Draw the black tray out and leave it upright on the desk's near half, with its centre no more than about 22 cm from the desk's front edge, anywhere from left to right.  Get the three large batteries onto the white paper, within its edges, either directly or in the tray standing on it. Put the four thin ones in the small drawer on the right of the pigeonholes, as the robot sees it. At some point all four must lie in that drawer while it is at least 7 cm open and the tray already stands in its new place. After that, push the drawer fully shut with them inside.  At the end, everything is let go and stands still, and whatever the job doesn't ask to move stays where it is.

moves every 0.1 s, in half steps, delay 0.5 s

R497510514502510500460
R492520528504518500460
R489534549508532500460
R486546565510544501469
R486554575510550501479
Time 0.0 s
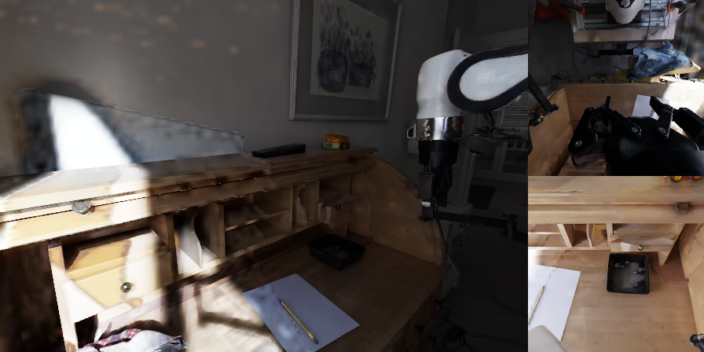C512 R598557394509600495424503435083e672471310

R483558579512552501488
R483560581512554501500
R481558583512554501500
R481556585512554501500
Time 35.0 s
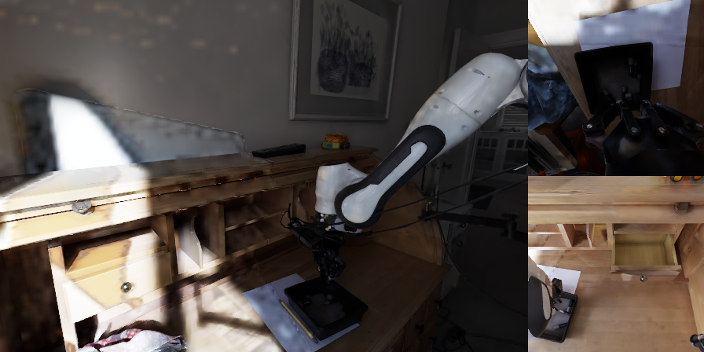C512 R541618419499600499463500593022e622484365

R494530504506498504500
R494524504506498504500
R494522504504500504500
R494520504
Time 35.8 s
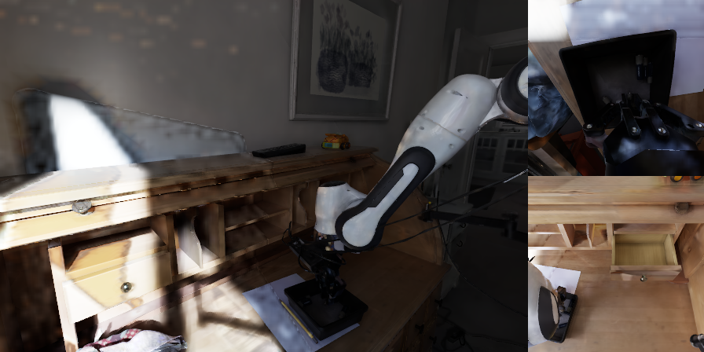C512 R542632418501600498465502594022e617490370

R492508504504498504500
R492506506504498504500
R494504506504500504500
R494504506
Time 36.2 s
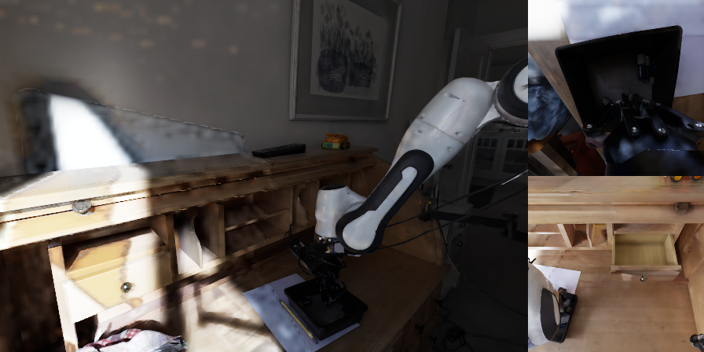C512 R543634417501600498465502594022e617491371

R496506504
R498504500502500502478
R500502498502500502478
R502500498500500500481
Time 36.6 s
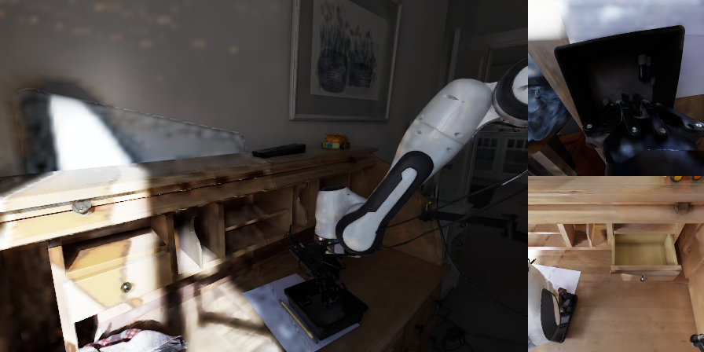C512 R542634417501600498465502594022e617491371

R502498498500500500489
R504498498500500500490
R502498498500500500490
hold
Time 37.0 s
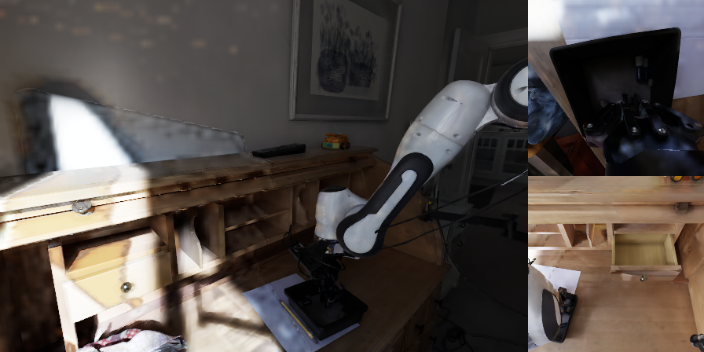C512 R541635418499600500465500594015e616491371

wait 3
R502482494
R502466492
R503424488
R503386486
R519362485
R539352482
R539392482494498498490
R535434482494496498490
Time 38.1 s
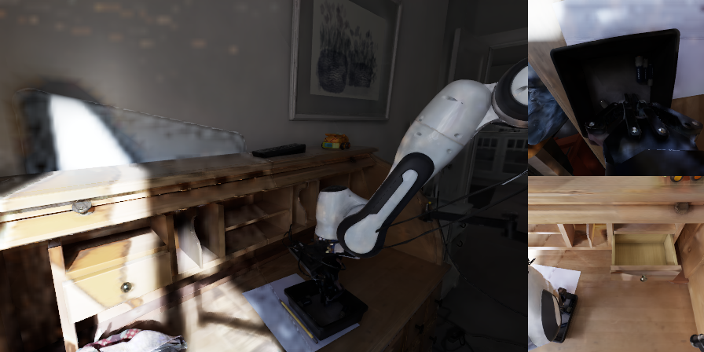C512 R541634418498600500465499594010e617490370

R523472481492496498490
R513494481490496499490
R507500484490496499490
R503496488492496500490
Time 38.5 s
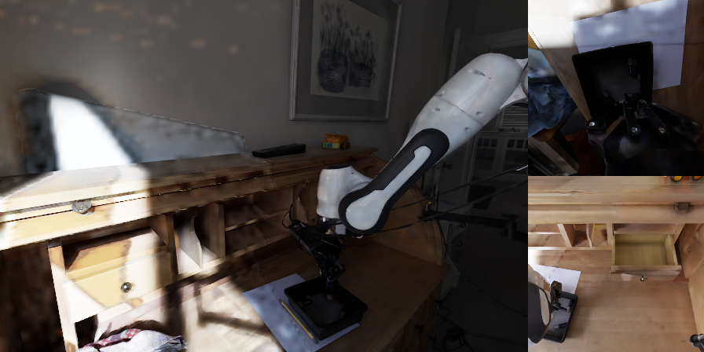C512 R542617419498600503467497594010e622483364

R500494492494496500490
R500494496
R498492500
R498494502
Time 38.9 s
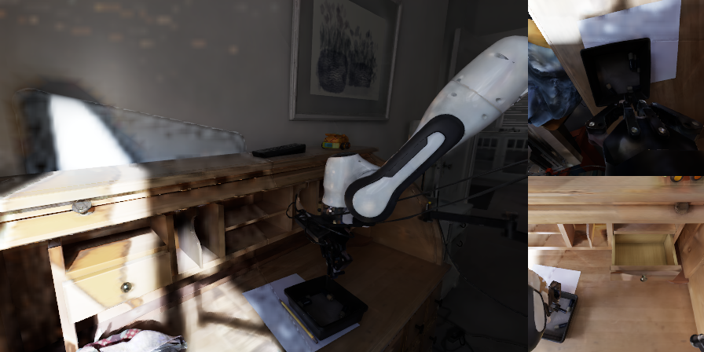C512 R545611418499600504467496594010e626479359

R498494504
R498498502
hold
hold
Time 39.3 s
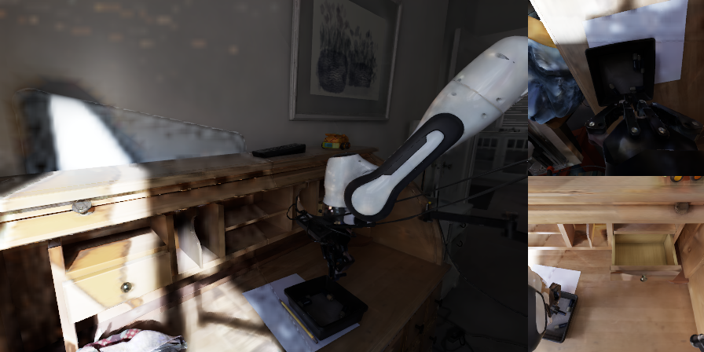C512 R546612416499600500465500594010e627479360

hold
R501486510502490502490
R505470518504480504490
R512446533508468508490
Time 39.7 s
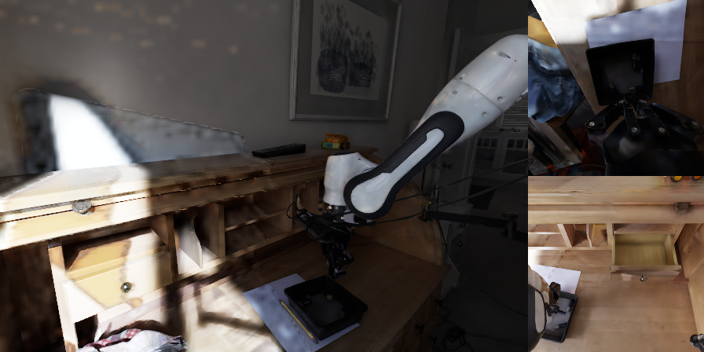C512 R546611416499600500465500594010e627479359

R518426541509460511490
R523414545513454511490
R528412544515450511490
R532416542516448509490
R534420540518448507490
R538428544518448505490
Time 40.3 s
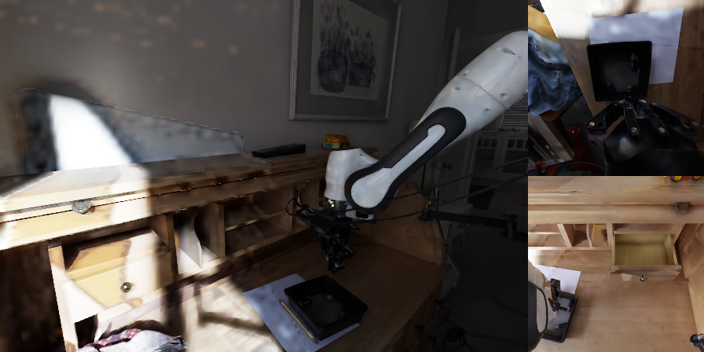C512 R546606420496600501455497589010e629478358

R539432548520450505490
R543438555522450503490
R545440561524450503490
R546446569526450501490
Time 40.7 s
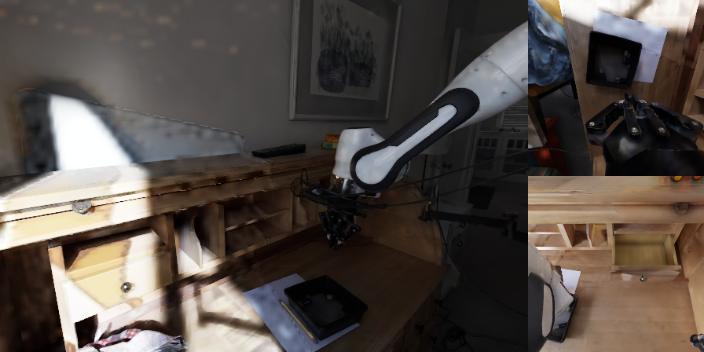C512 R548593428489599507434488574010e635474353

R546448577528452502490
R546454581528454502490
R543458583528456500490
R530470566522466499490
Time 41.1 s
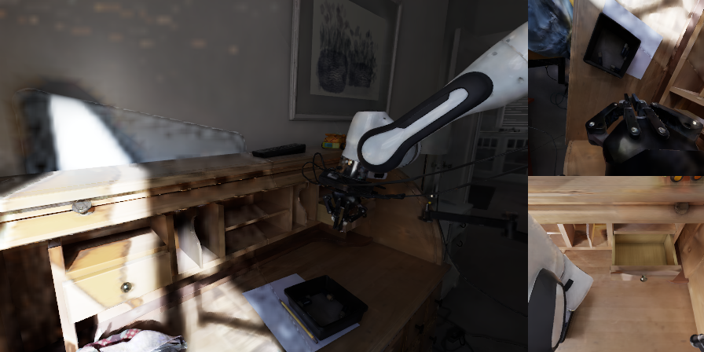C512 R552583435485598511419481556010e639472349

R528472568524466499490
R528470574526464497490
R523476561522472499490
R530478570524470497490
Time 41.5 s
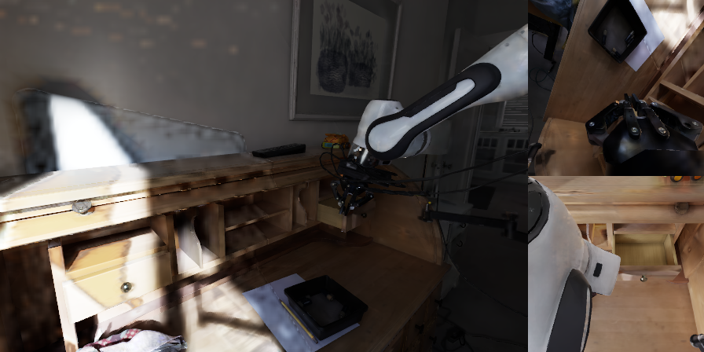C512 R560573446481596519407476528010e642470347

R534480578526466495490
R526486566522474495490
R530494574524472493490
R531500584527466491490
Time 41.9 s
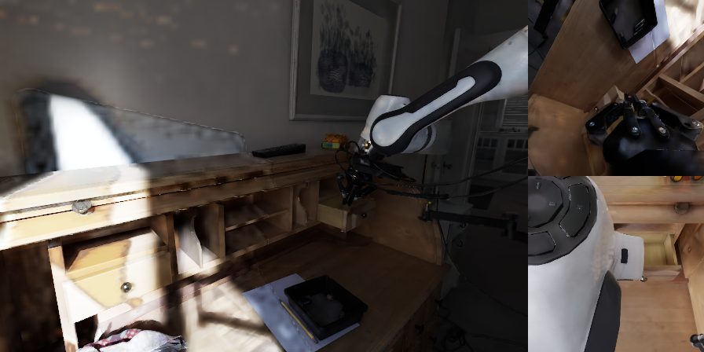C512 R565569455478594525403475508010e643470347

R522506571522474493490
R528512580525472491490
R529518588527468489490
R522516573523474491490
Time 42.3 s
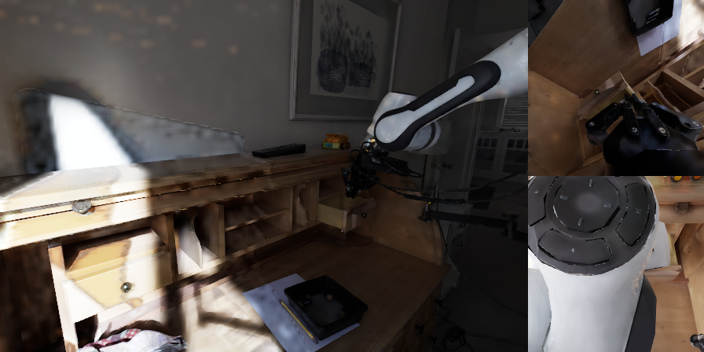C512 R570565462476592530403478492010e644470347

R525524582523474491490
R525530588527472489490
R520528577523476491490
R510548573518482493490
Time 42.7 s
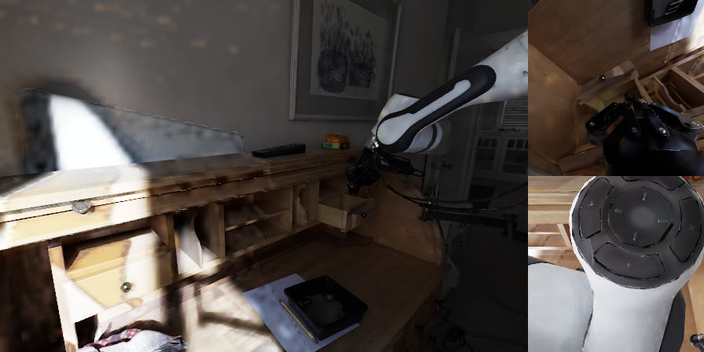C512 R575565470476590536404484476010e645471350

R498564570514486495490
R491556558512492497490
R485562553510496499490
R483558547508498498490
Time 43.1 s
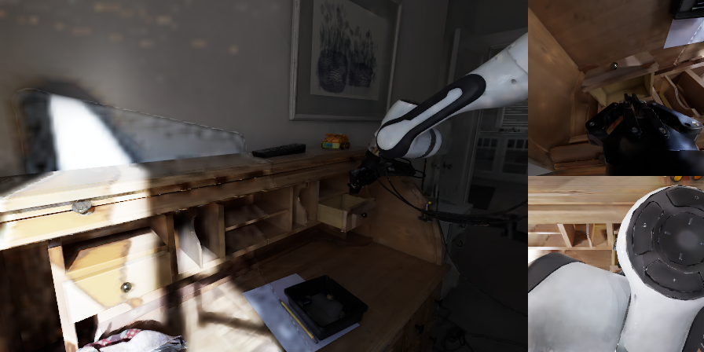C512 R580567480475587542409493459010e644473355

R483556545508498498490
R484546539508498498490
R486540537508498498490
R488534533508498498490
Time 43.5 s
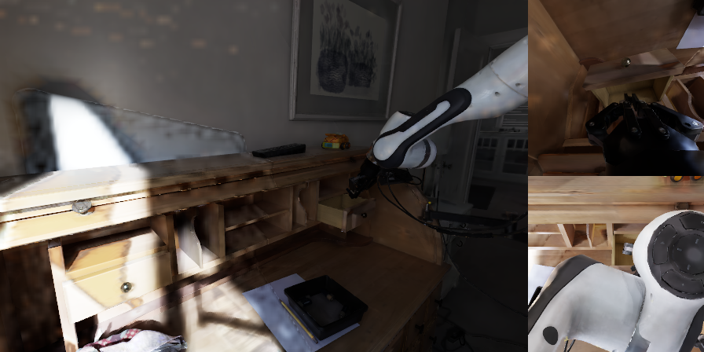C512 R581573486474586544412498453010e643475362

R488530531508498496490
R490528529508498496490
R490526528508498496490
R490526528508498498490
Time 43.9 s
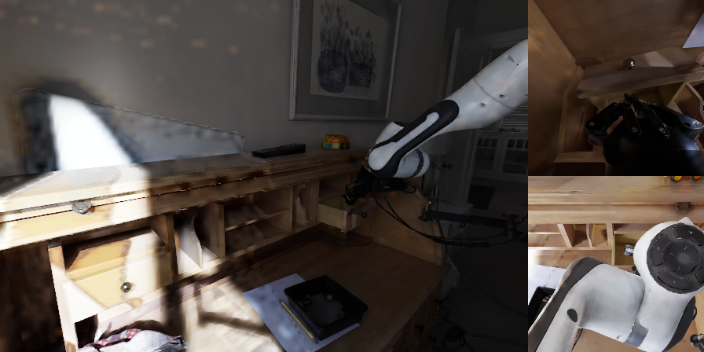C512 R580581490474586544412497453010e641479368

R491526526508498498490
R493524526508498498490
R493518522508498498490
R495512520508498498490
